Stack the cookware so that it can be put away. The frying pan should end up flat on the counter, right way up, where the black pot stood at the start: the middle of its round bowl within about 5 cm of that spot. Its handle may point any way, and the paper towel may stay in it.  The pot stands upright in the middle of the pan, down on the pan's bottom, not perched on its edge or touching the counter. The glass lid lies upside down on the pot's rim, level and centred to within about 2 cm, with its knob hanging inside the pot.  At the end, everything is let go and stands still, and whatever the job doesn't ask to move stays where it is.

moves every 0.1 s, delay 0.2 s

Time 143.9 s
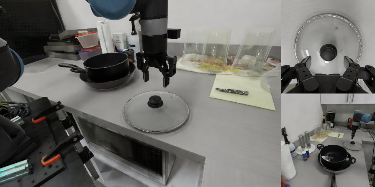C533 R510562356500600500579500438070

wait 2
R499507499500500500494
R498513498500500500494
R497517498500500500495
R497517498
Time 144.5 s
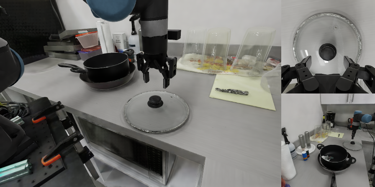C533 R510564355500600500579500438064

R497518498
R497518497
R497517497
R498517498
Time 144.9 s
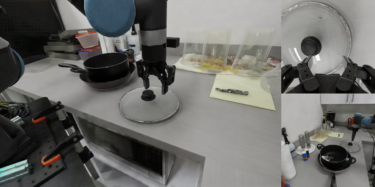C533 R509571355501600500579500438064

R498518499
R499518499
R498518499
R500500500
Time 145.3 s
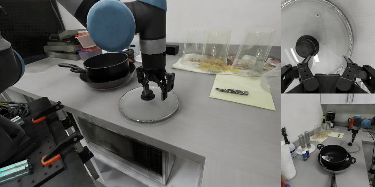C533 R509575354501600500579500438064

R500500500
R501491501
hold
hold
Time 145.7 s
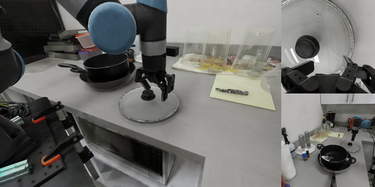C533 R509575354500600500579500438064

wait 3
R497492505
R495484509
R493485514
R493492514
R493497515
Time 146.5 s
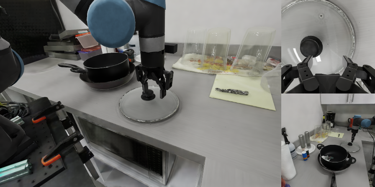C533 R507572358500600500579500438064

R493497514
R492497515
R493497514
R494501512
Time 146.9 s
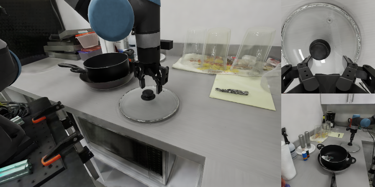C533 R504571362500600500579500438064

R495505511
R497509507
R498511503
R499514499
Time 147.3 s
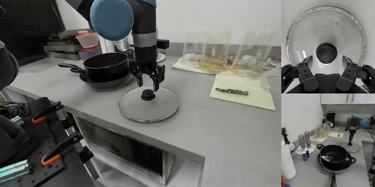C533 R502572366500600500579500438064

R499516499
R499518499
R499513499
R499506499500500500460
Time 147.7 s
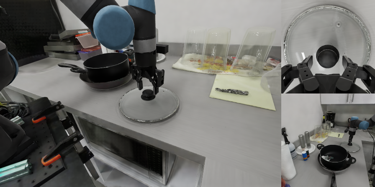C533 R502578367500600500579500438064

R499500499500500500460
R499499499500500500460
R499499499500500500460
R499499499500500500460
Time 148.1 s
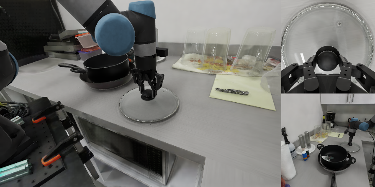C533 R502579366500600500579500438042

R499499499500500500460
R499487499500500500460
R500474500
R501454500
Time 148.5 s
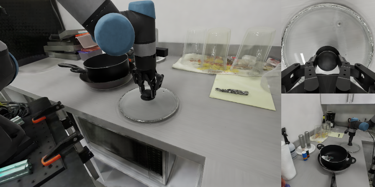C533 R502578366500600500579500438042

R502444500
R498448505
R494459510
R491467513
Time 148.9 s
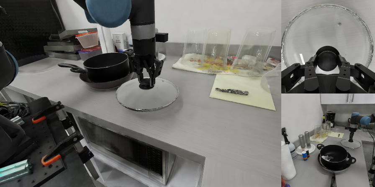C533 R501561366500600500579500438042

R492467513
R489468517
R485470522
R482470525
